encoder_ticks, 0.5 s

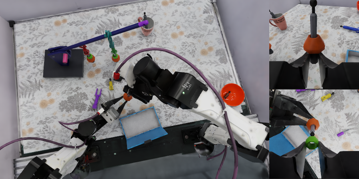R joints 47 89 95 -60 -15 -6, 221 -11 247, 21 58 -79, 87 -48 -13, 24. L joints -44 78 9 72 17 7, 222 33 141, 50 -87 4, -86 -50 -14, 18. Camera 116 9 883, 18 -3 -98, -18 -98 0
2580,3062,3123,1367,1880,1975,24,1548,2937,2146,2865,2238,2123,18

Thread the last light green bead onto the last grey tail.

2579,3066,3131,1373,1874,1972,0,1548,2936,2145,2862,2242,2123,0
